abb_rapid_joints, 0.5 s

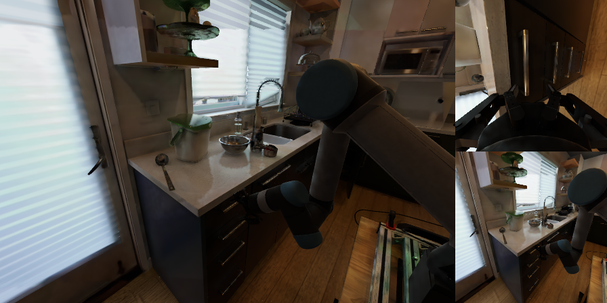R joints -183 -35 126 -230 -88 88, 604 112 -59, 76 0 -65, -65 0 -76, 64. Camera 238 585 432, 62 -69 -37, -74 -67 2
MoveAbsJ [-183.1,-35.2,125.7,-230.1,-87.7,88.1], vmax, fine, tool0;
g_MoveTo 63.7;

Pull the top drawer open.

MoveAbsJ [-182.9,-33.6,123.9,-230.6,-87.8,88.2], vmax, fine, tool0;
g_MoveTo 63.9;
